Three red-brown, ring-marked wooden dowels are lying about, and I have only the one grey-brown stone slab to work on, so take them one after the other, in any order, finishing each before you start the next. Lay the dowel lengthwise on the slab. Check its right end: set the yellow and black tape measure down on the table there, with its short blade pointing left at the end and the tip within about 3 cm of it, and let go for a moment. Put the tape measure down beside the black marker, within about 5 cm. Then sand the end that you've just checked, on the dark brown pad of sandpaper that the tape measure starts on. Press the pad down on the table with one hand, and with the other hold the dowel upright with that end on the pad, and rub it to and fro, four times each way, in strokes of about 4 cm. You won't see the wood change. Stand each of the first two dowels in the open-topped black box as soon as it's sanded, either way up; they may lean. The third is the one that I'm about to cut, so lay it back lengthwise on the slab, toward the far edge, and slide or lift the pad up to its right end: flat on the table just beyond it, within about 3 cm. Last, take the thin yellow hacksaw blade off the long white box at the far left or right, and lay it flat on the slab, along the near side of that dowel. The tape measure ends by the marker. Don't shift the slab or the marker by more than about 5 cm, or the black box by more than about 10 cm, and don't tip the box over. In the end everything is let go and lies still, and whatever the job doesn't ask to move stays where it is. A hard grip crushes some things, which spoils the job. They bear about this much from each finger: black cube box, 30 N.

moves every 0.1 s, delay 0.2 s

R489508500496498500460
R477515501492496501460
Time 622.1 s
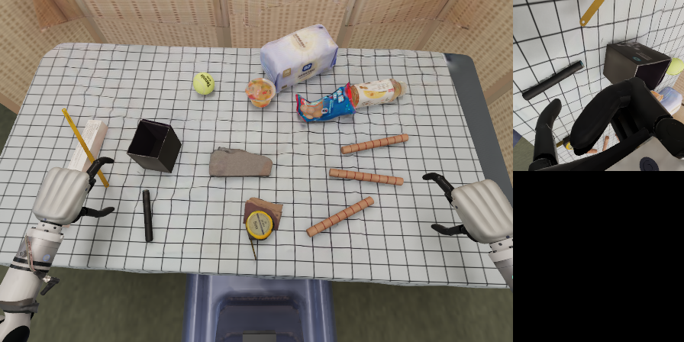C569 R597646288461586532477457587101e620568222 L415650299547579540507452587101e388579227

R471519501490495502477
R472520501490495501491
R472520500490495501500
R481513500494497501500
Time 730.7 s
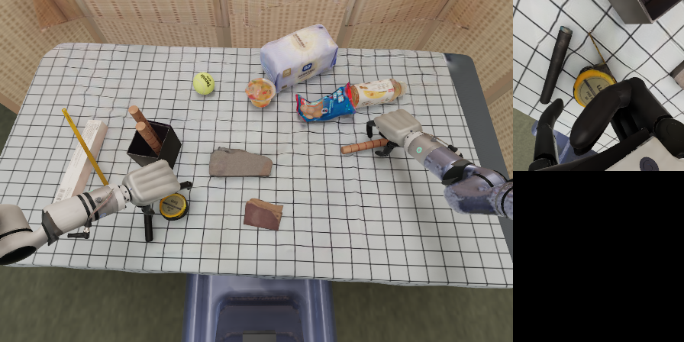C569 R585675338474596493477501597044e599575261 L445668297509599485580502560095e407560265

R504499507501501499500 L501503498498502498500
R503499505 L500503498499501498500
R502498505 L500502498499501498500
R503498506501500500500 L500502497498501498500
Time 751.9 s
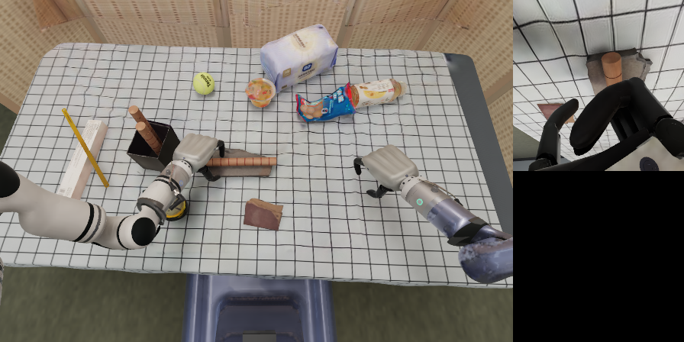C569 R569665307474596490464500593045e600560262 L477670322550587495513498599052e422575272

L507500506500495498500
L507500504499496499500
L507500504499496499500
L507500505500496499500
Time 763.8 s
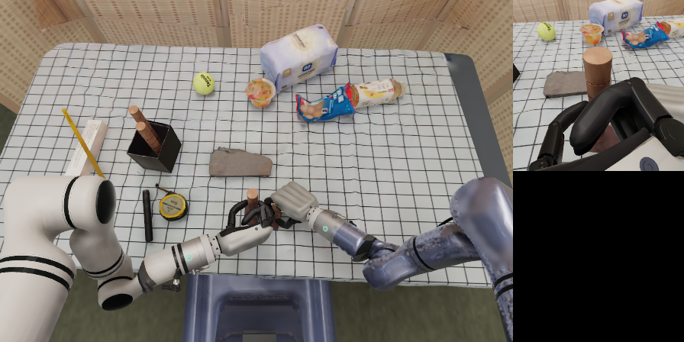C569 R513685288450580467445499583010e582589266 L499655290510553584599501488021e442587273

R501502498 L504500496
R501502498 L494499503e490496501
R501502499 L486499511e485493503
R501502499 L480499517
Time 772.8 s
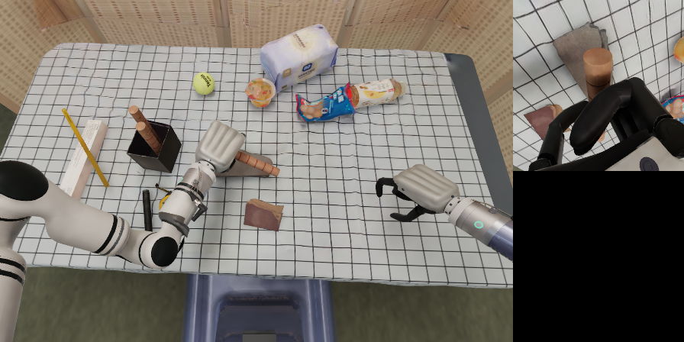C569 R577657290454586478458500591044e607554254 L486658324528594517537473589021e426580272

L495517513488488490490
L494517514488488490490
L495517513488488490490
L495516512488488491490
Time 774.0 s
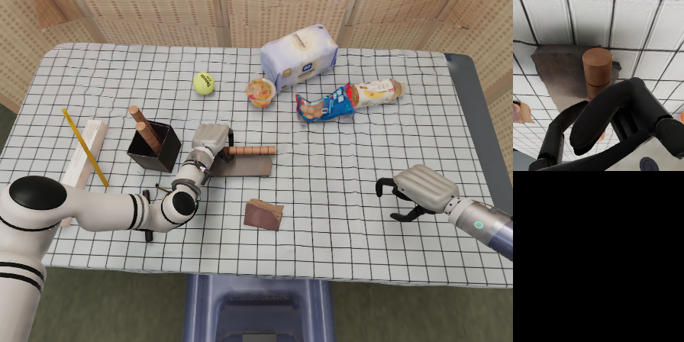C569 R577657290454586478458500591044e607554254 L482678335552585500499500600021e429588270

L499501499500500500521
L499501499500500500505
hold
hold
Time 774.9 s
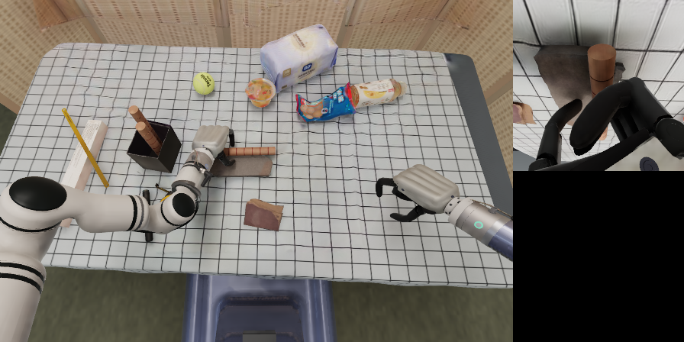C569 R577657290454586478458500591044e607554254 L482676334552585500500501600043e428587270

L502483481500504502534
L500495479500504503520
L503502471500506504510
L506504466500507504500
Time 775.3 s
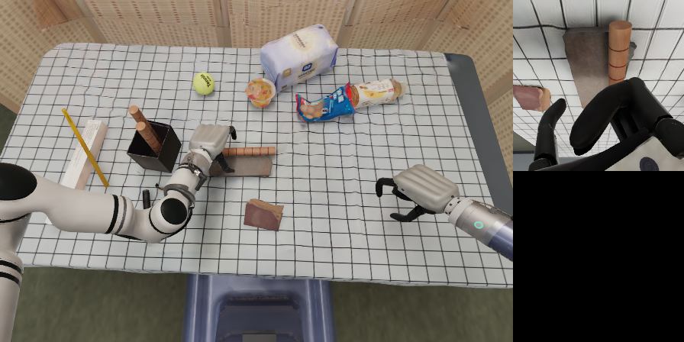C569 R577657290454586478458500591044e607554254 L483668326549587498505500600094e424581271

L506504468500506503500
L505504471500505503500
L504503476500505503500
L504503481500504502500
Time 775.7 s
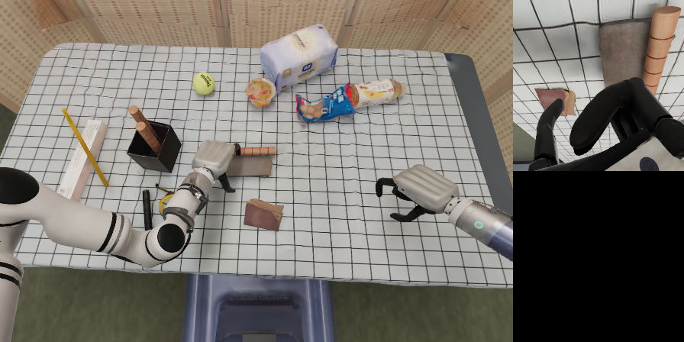C569 R577657290454586478458500591044e607554254 L485669314544589494513500599095e423582270

L502502487
L502501489500502501500
L502501490
L502501491500502501500
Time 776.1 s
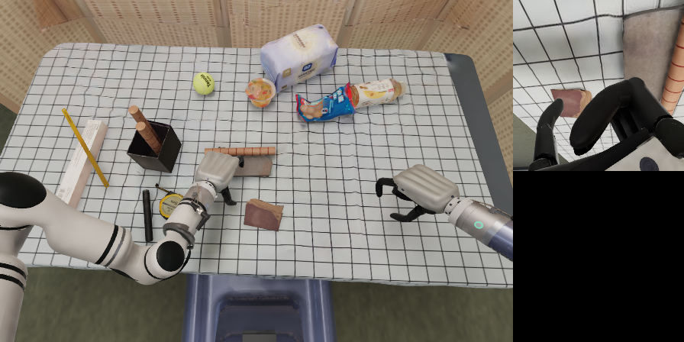C569 R577657290454586478458500591044e607554254 L487670307542590492518501598095e424584270

L501501492
L501501494500502501500
L501501494
L501501493500502501500
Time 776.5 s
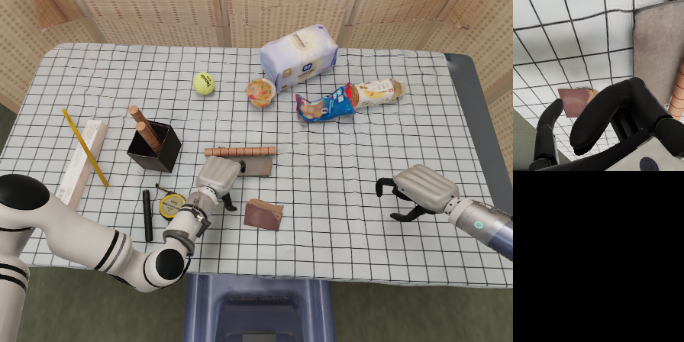C569 R577657290454586478458500591044e607554254 L487671304540591491521501598095e424585269

L501501494
L501500497
hold
hold
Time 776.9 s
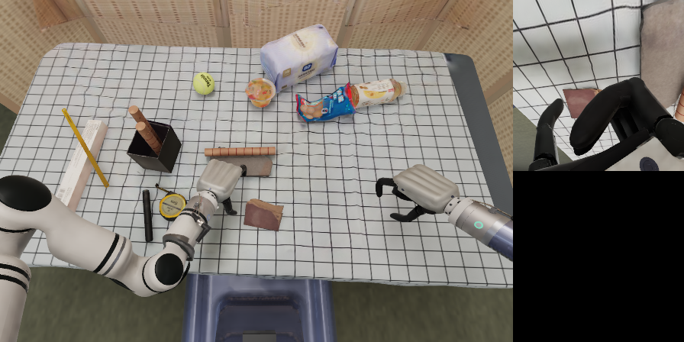C569 R577657290454586478458500591044e607554254 L488671301540591490522501597095e424585269

hold
L510506492
L521512484
L527514480
L523512483
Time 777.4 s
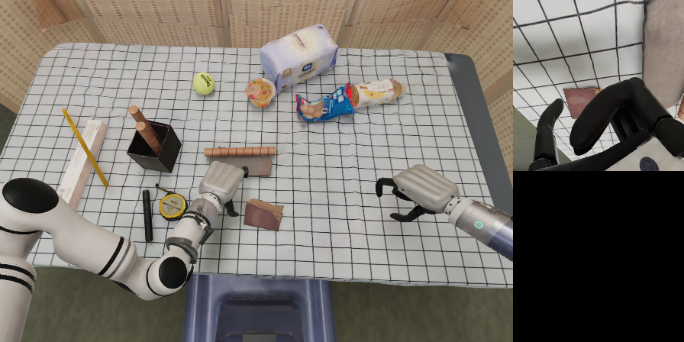C569 R577657290454586478458500591044e607554254 L492673299539592490522501597095e427589268

L519510486
L515508489
L508504494
L504507497
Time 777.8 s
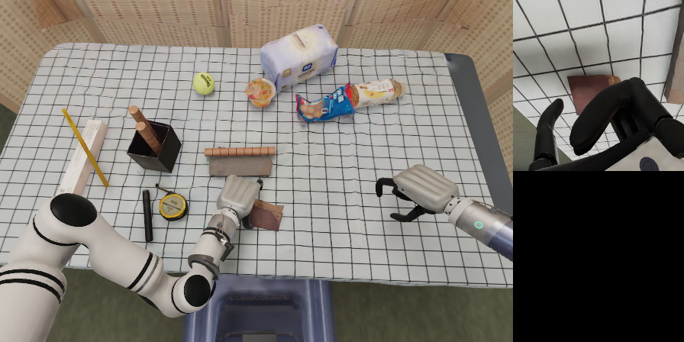C569 R577657290454586478458500591044e607554254 L500677293539591490523501597095e434596266

L502509499
L503509497
L503508498
L502507498
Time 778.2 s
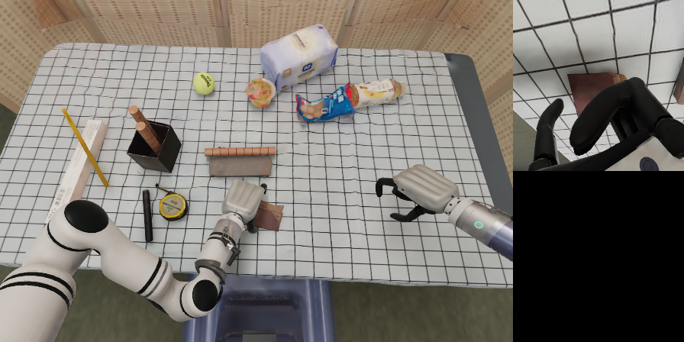C569 R577657290454586478458500591044e607554254 L501680292539591490522501597095e437599265

L501506499
L500506500e505500501
L500505500e505499501
L500505500
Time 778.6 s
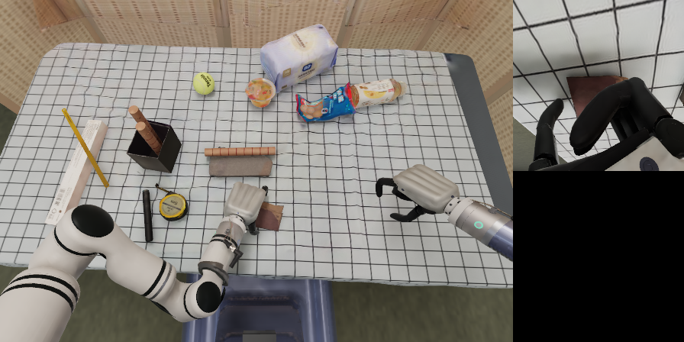C569 R577657290454586478458500591044e607554254 L502683291540591490522501598095e438600264

L500503500
hold
hold
hold
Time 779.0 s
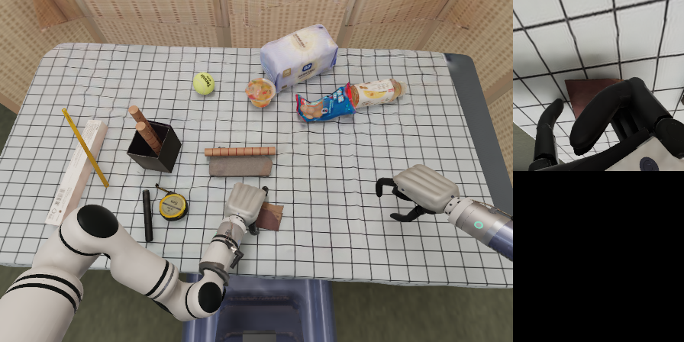C569 R577657290454586478458500591044e607554254 L502684291540591490522501597095e439600264

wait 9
L499501500500500500495
L499500500500500500495
L499500500500500500495
L499500500500500500495
L499500500500500500495
L499500500499500500495
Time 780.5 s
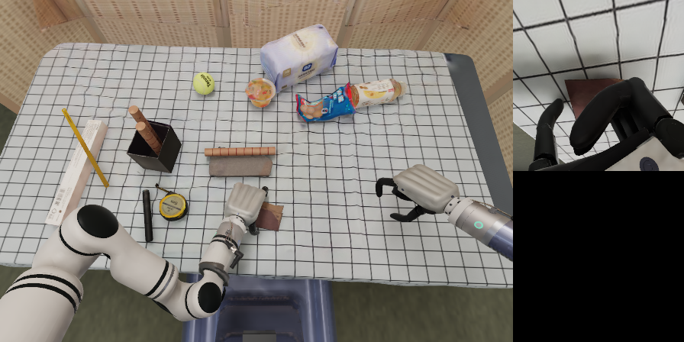C569 R577657290454586478458500591045e607554254 L502684291540591490522500597093e439600264

L500500499499500500495
L500500499500500500495
L500500499500500501495
L500500499500500500495
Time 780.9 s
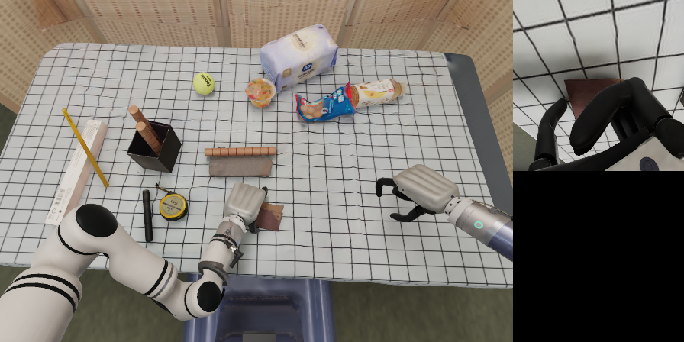C569 R577657290454586478458500591045e607554254 L502684292540591490522501597084e439600264

L500500499499500500495
L500501499500501500495
L500501500500500500495
L500501499500500500495
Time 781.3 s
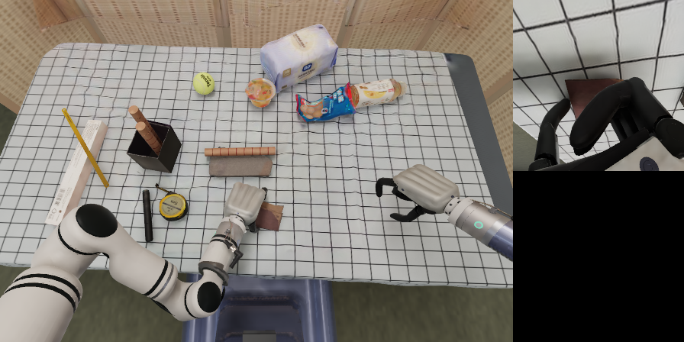C569 R577657290454586478458500591045e607554254 L502683291540591490523501597074e439600264

L500500499499500500495
L500500499500500500495
L500501500500500500495
L500496500500500500507
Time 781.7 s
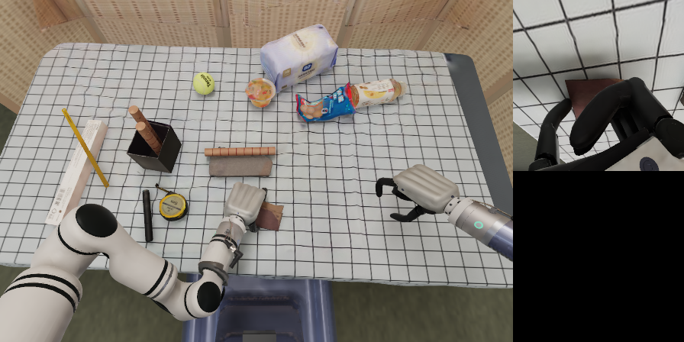C569 R577657290454586478458500591045e607554254 L502683291540591490522501597072e439600264

L500490500
L501486501
L501484505
L500489506
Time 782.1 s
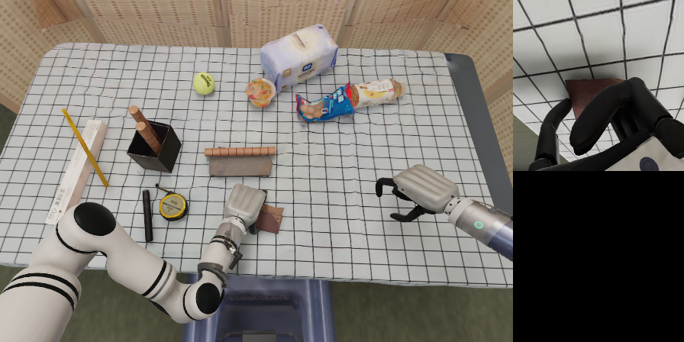C569 R577657290454586478458500591045e607554254 L502681290539591489523502597072e438599265

L500494506
L500496505
L501496504
L501496504
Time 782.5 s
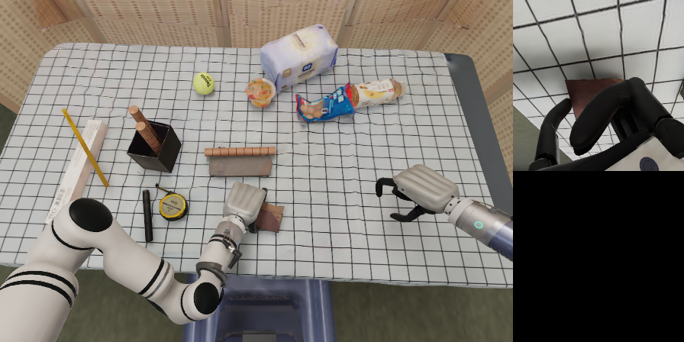C569 R577657290454586478458500591045e607554254 L502680290539591489523502597072e438598266

L501496504
L501497503
L500498503
L500499502
hold
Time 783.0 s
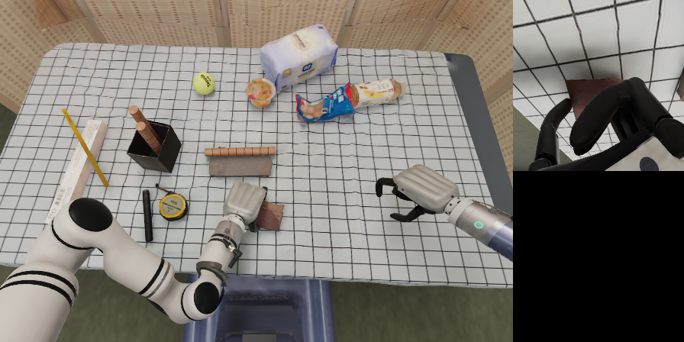C569 R577657290454586478458500591045e607554254 L502679291539591490523501597072e438598266

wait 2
L509498510500502501500
L517496521501503502500
L521495527501503502500
L521496527500503503500
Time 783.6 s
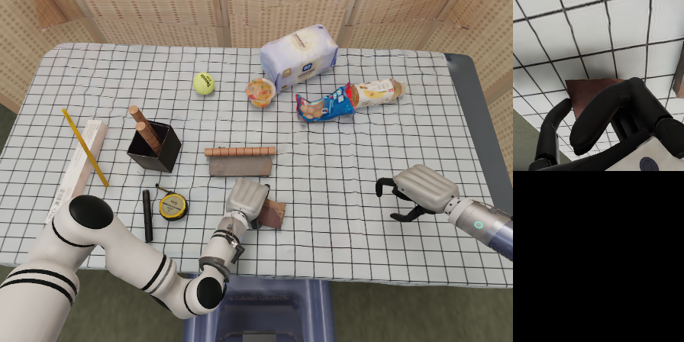C569 R577657290454586478458500591045e607554254 L504678294538592489524501597072e439596267

L522495528501503503500
L514497518
L514498517500502501500
L518498523500503502500
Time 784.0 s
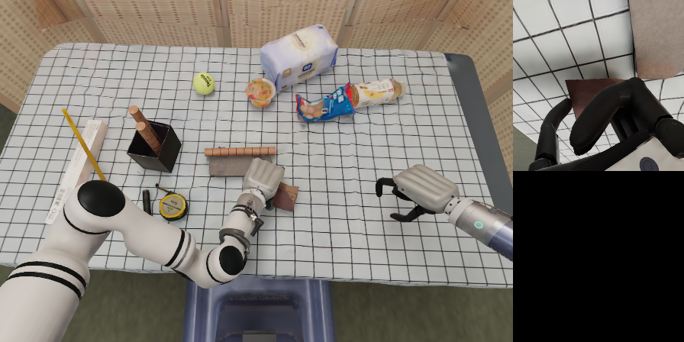C569 R577657290454586478458500591045e607554254 L513676306535593490528500596072e446591271

L522494529501504502500
L514497518e517488505
L513498519501502502500e518490503
L516500525501503504500
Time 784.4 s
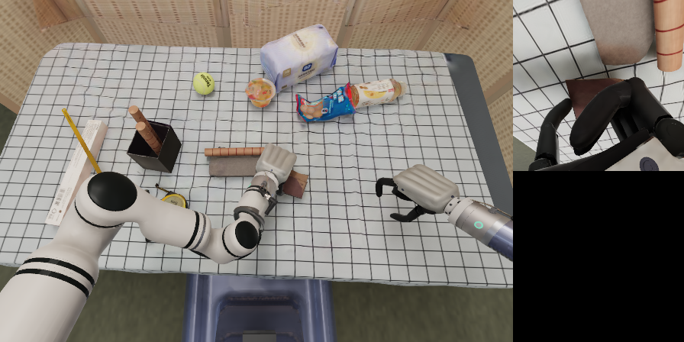C569 R577657290454586478458500591045e607554254 L519675314532594488532501595072e451588272

L520498530501503502500
L514499517
L505506519500501501500
L501513526499501502500
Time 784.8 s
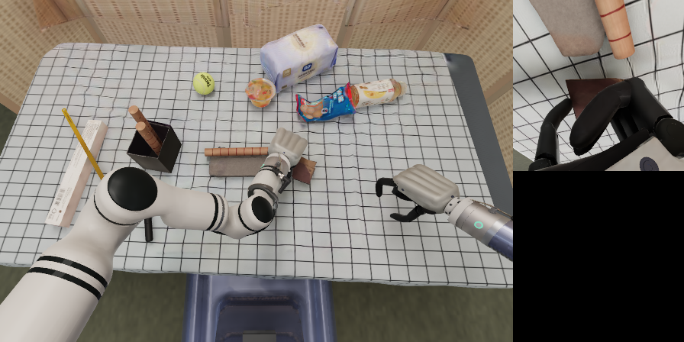C569 R577657290454586478458500591045e607554254 L526674325528595489536500593072e459586273

L500510524
L501510513500501500500
L501512507
L500513503
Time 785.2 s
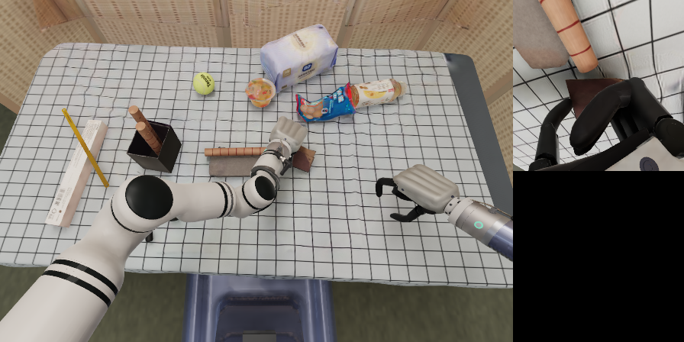C569 R577657290454586478458500591045e607554254 L526677334527596489537501593072e463587271

L500513500
L501509498499501500523
L501504498499500500523e505499499
L501500499500500500511e504497500
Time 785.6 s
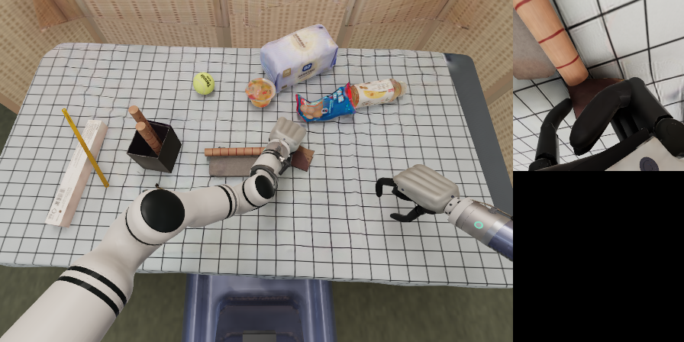C569 R577657290454586478458500591045e607554254 L526682335527596488538501593076e466591268

hold
hold
hold
L499487500
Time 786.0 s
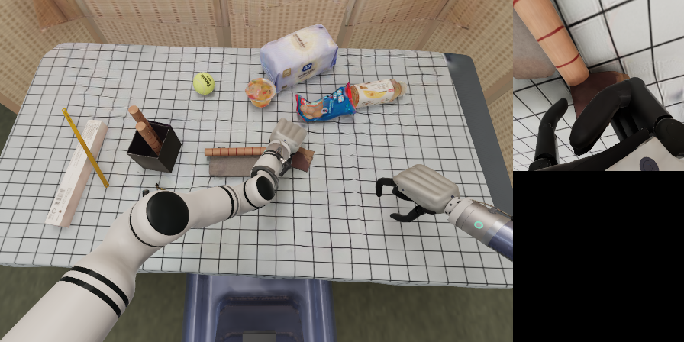C569 R577657290454586478458500591045e607554254 L526682335527596488538501593084e465589269

L499473500
L484465496501498499495
L470464489501497497495
L463477486500496497495
L463489488501496498495
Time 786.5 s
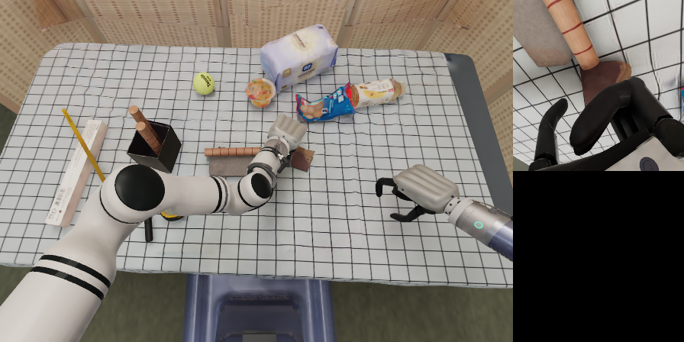C569 R577657290454586478458500591045e607554254 L523672332528595488537501593084e459582274

L466496484500497498495
L478497490500498499495
L477497491500498499495
L472495486500498498495
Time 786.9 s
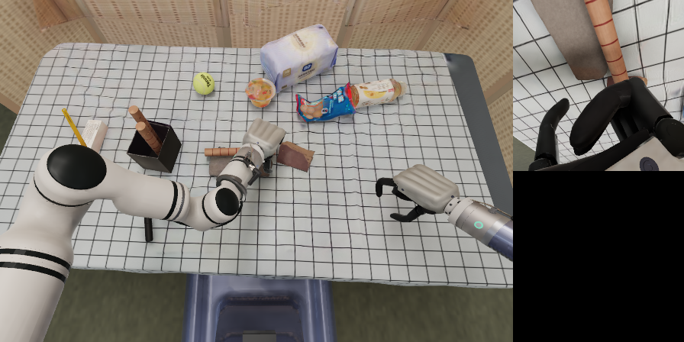C569 R577657290454586478458500591045e607554254 L510667326532594490533499594077e444578277

L465496484500497498495
L478497491501498499495
L478498490500498499495
L473496485500497498495
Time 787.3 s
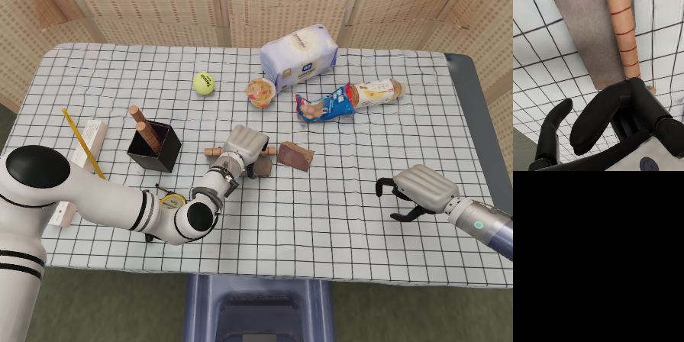C569 R577657290454586478458500591045e607554254 L500665321535593491530498595068e434577276

L464496484500496498495
L477497490500498499495
L477498490500498499495
L473496486500498498495
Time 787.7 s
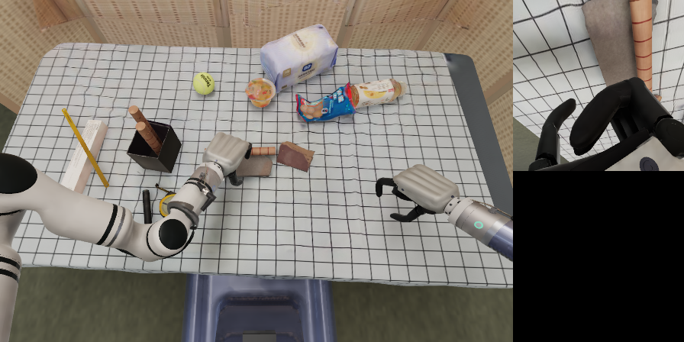C569 R577657290454586478458500591045e607554254 L489664315537592493526497596058e423577272

L465497483500497498495
L477497490500498499495
L476499491500497499495e486495493
L471497488500497498495
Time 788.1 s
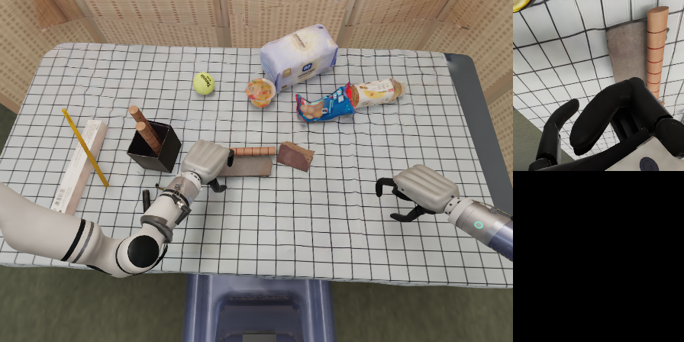C569 R577657290454586478458500591045e607554254 L480662310540591494524495597050e415576268

L463498486500497499500
L476498492
L475499493
L471498491
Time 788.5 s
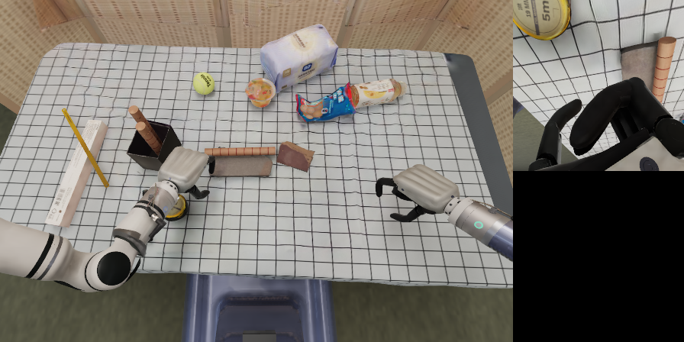C569 R577657290454586478458500591045e607554254 L468661306543590496520494598043e406573263

L462500490500499500500
L475500493
L473501495499501502500
L469500495499504502500
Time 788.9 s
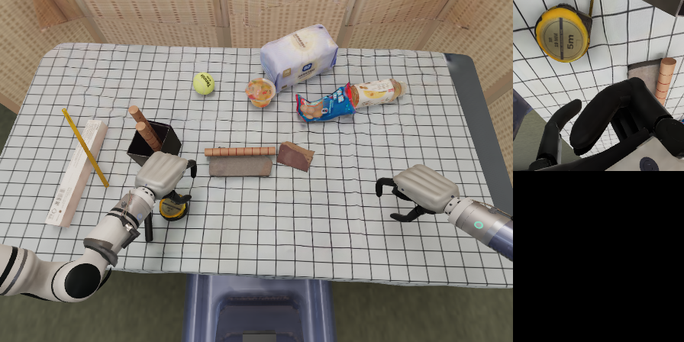C569 R577657290454586478458500591045e607554254 L457660302544590497520494598043e400568257

L459502496500504504500
L473502497500502503500
L473502498500502503500
L469501498500504502500
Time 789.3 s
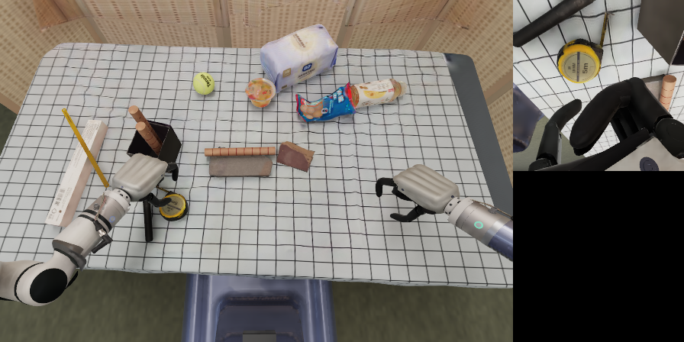C569 R577657290454586478458500591045e607554254 L447660301542591495524494597043e396563253

L459503499500503504500
L474502499500502503500
L474503500500503503500
L469503500499504503500
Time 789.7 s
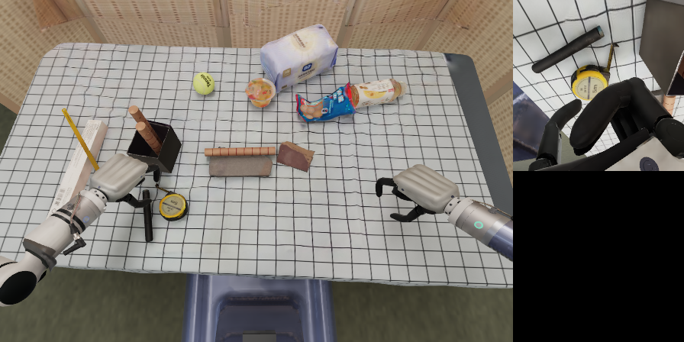C569 R577657290454586478458500591045e607554254 L435660301540592493528495596043e393559250

L459504501499504505500
L475502501500502503500
L475504504501502503500
L471506507500503502500
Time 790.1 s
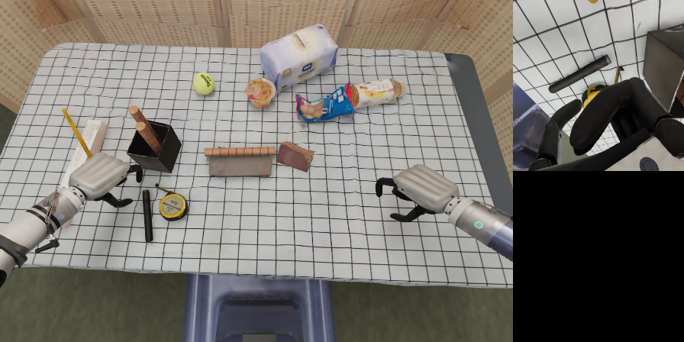C569 R577657290454586478458500591045e607554254 L422661301536593491533497594043e393558249

L463508509500502504500
L479505505500502503500
L481506507500501503500
L479508511
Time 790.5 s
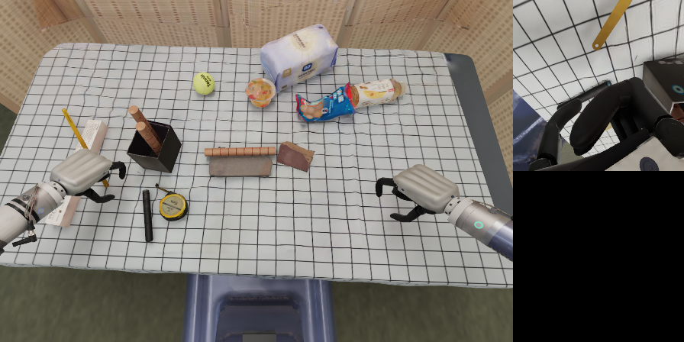C569 R577657290454586478458500591045e607554254 L411663304532594490535498594043e393561249

L478508513500500503500
L484508509
L490505506
L492505505500501501500
